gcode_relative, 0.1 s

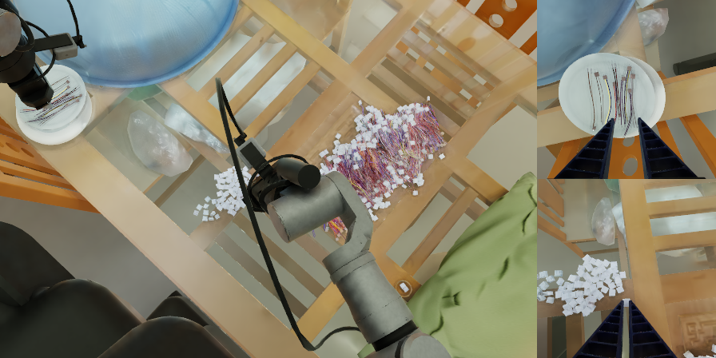R 357 161 45, 7 52 -85, 99 -12 0, 9. L 182 582 95, 0 0 -100, -25 -97 0, 32. Camera 200 -2 996, 17 15 -97, 67 -74 0

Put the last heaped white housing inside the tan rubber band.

T1 G91 G1 X0.0 Y0.0 Z0.0 A0.0 B0.0 C0.0 S0.0
T2 G91 G1 X-0.3 Y-0.1 Z0.4 A0.0 B0.0 C0.0 S31.8
